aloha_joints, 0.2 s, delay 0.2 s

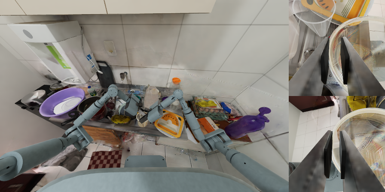R joints 146 -87 -116 -87 69 103 -20, 395 24 137, -17 70 -69, 91 -17 -39, 9. L joints -134 -87 137 -101 -55 89 30, 472 7 110, -12 -62 -77, -99 8 9, 14. Base. Camera 122 1 680, 69 0 -73, -1 -100 -1
[-2.339, -1.527, 2.390, -1.759, -0.962, 1.554, 0.516, 0.16, 2.552, -1.515, -2.018, -1.523, 1.210, 1.795, -0.342, 0.10, 0.000, 0.000, 0.000]

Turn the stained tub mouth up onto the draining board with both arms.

[-2.280, -1.497, 2.424, -1.856, -0.825, 1.452, 0.582, 0.11, 2.541, -1.478, -2.069, -1.621, 1.118, 1.736, -0.389, 0.00, 0.000, 0.000, 0.000]
